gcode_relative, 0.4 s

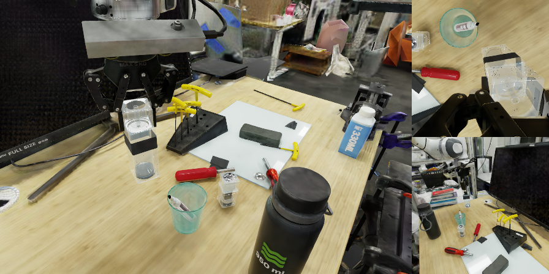R 620 318 233, 1 0 -100, 57 82 1, 49. Camera 315 591 472, 44 -71 -55, -83 -56 6

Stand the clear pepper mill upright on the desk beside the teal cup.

G91 G1 X2.2 Y7.0 Z-65.5 A0.0 B0.0 C0.0 S7.8
